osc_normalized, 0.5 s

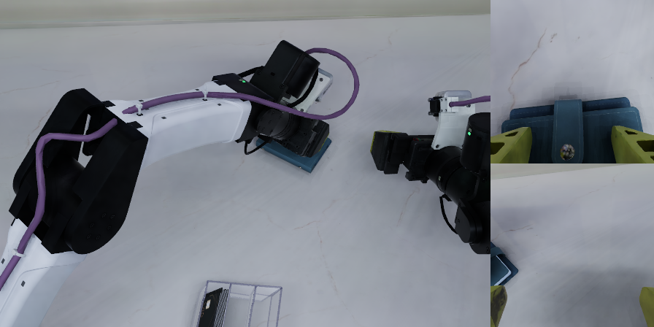R 389 -276 83, 89 19 -42, 13 -98 -16, 95. L 453 -112 30, 48 -40 -78, -64 -77 0, 59. Camera -98 -5 710, 58 -2 -82, -3 -100 0

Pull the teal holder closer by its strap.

[0.000, 0.000, 0.000, 0.000, 0.000, 0.000, -1.00, 0.011, 0.007, 0.004, 0.004, -0.006, 0.021, -0.26]
